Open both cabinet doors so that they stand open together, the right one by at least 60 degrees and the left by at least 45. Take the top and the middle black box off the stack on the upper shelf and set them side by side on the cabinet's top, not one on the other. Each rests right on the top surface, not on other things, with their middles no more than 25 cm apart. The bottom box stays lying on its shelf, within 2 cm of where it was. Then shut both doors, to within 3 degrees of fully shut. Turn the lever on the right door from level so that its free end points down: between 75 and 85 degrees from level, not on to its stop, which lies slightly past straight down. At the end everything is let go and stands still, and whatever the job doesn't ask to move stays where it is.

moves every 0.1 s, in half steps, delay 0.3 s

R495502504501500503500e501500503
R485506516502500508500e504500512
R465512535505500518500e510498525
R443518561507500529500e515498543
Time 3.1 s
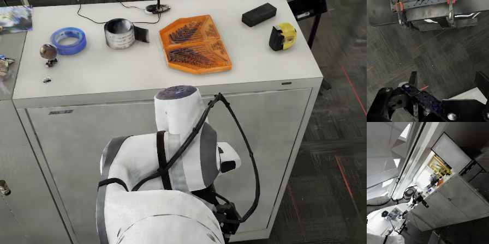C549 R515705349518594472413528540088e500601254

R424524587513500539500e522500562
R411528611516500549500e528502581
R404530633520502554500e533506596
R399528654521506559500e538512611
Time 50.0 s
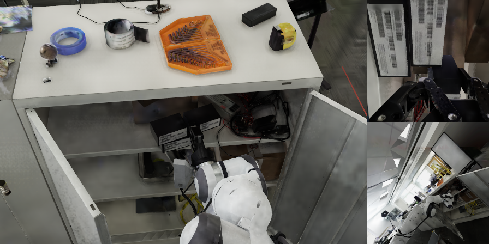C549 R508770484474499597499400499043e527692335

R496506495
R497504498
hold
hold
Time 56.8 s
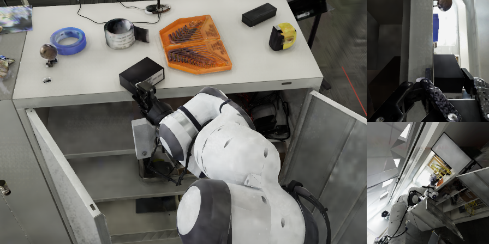C549 R466711468441504581498400503054e527642325

R492488495
R493488496
R496490495
R498492496
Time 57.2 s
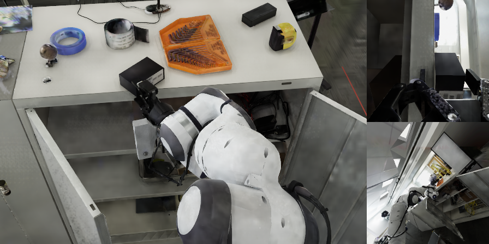C549 R467711468441504581498400503064e527642325

R501496496
R501498496
R514498475492502495500
R528498456483504489500
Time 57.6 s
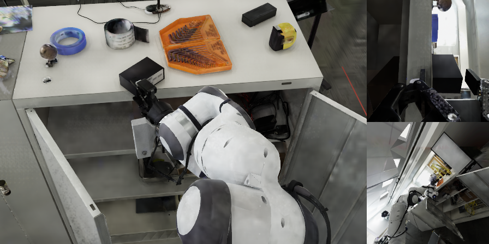C549 R466710468441503580498400503064e527641324

R542496439475506484500
R550492430470508480500
R537492443476506482500
R522494459484504487500
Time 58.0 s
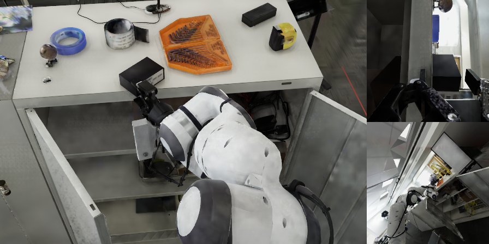C549 R468710465441507580496400506064e527639322

R508500477490502493460
R502508487493500496460
R501512496494500498460
R503510499497502498460
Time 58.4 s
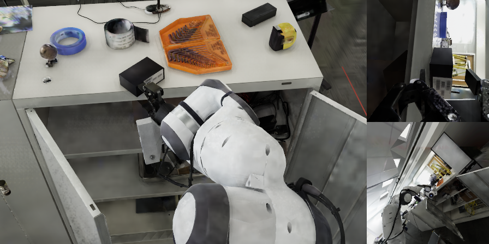C549 R473708459444518581489402515064e526630316

R503504502498502499460
R501500503498502499468
R499498504500502500478
R499498504500502500488
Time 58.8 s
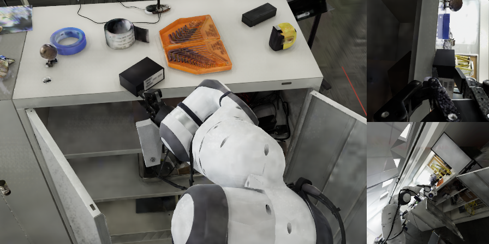C549 R473709457444521580488402517026e526629315

R499496504
R501496506
R501496506
R503496507
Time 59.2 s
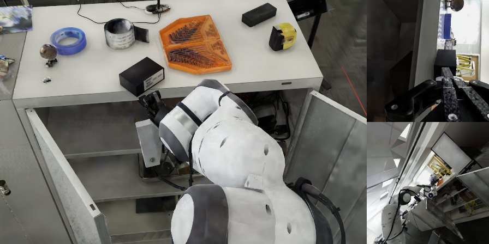C549 R473709457444522580488402518000e525629315

R501498506
R502498504
hold
hold
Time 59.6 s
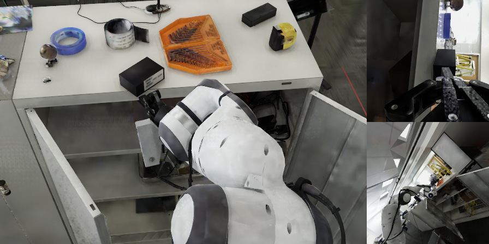C549 R473709457444521580488402518000e525629315

R498502518
R494500534
R492502549
R488506559
R487512561
R488516559
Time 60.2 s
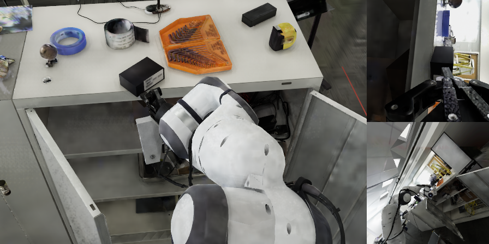C549 R474707459446521581488402517000e525630316

R489516553
R494518539
R494516534
R495516530
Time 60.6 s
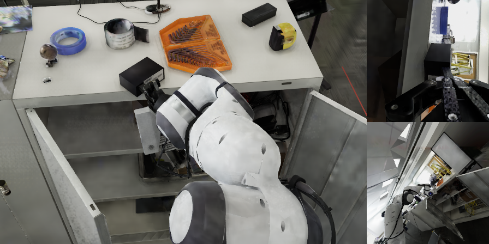C549 R473706466446521581487402516000e525633319

R493514529
R492516531
R492516531
R492516526
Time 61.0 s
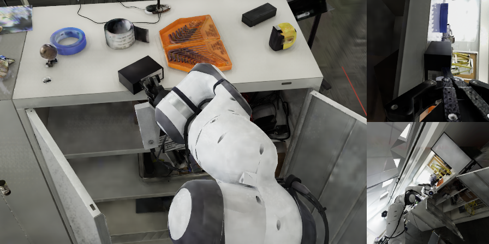C549 R472706469446520582488402516000e524637322

R494518520
R495518516
R495518511
R495518508
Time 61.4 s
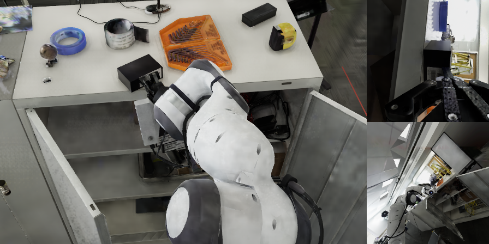C549 R472706472446520582488402516000e523639324

R494514506
R495510504
R498504503
hold
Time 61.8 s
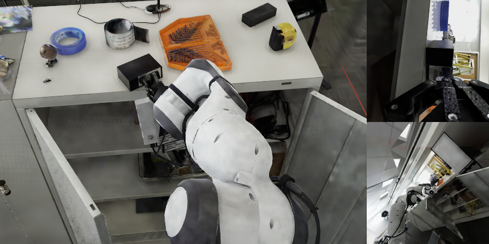C549 R472707473445521581488402517000e522640324

hold
hold
hold
hold
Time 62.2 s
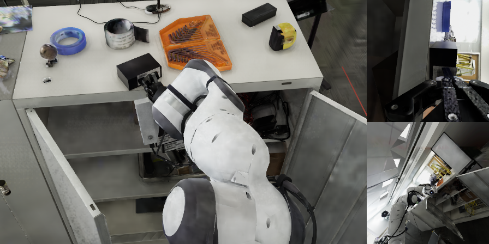C549 R471709474445521581488402518000e522641325

R509502468
R518506440
R526510412
R523502417
R521516420506500502540
R520536425508504503540
R515552429508506503540
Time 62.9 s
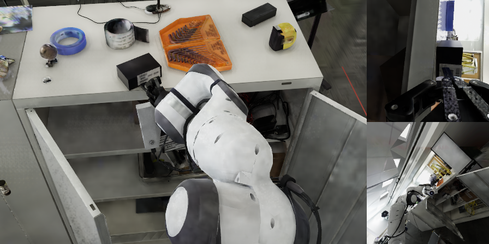C549 R473711470446523581488403519000e523639324

R516568443511508502540
R516574460511510502540
R516580475512512503540
R510556485512510503537
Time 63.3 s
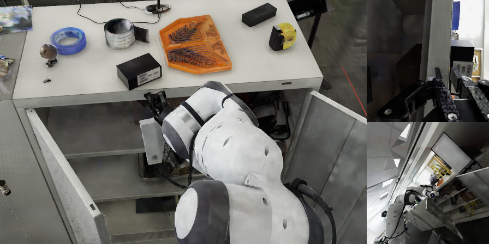C549 R476718463448522582489403520026e526637321

R511560490512512503528
R510564495513512502519
R512574496513514502509
R508554495512512500500
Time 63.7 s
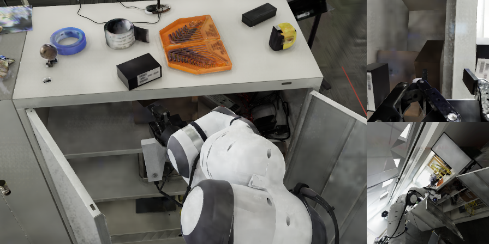C549 R478730460452520585491402518063e528641323

R508560498511514502500
R511562502512516500500
R516572505513516502500
R513554506512514500500
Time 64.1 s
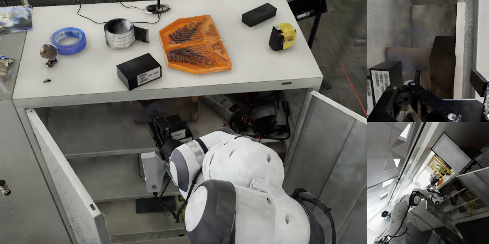C549 R480742459456518588493402516077e530647326

R515560510512516500500
R518566512512518500500
R517570514512518500500
R514556512512516500500
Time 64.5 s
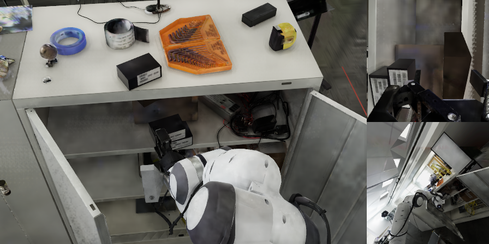C549 R480752458460515590495401514077e530654329

R514552512512514500500
R516542513510514499500
R517534514510514499500
R516528513510514499500e511546505
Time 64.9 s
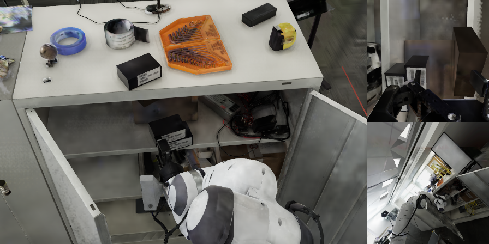C549 R481762458464513592497401513077e530661332

R514522512508512498500e515542503
R514516512508512498500
R515510510508512498500
R518506509510512499500
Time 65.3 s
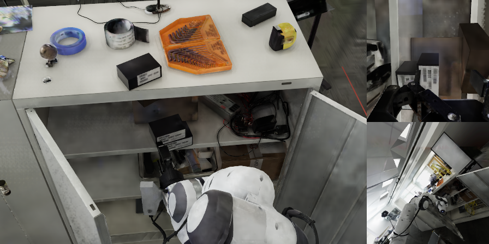C549 R482770458467511594498401511077e531668333

R519506508509512501500
R519506508509512501500
R517502507507512500500e525526495
R517496507507510500500e525520495
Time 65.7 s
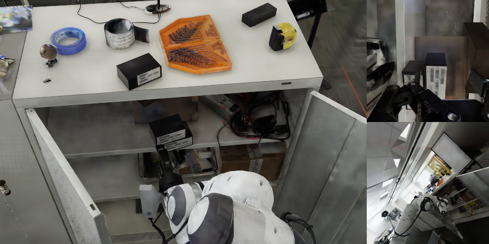C549 R482774459468511594497401511077e531672334

R516490505507510500500
R516488505506508499500
R513486506506508499500
R511486505506508499500
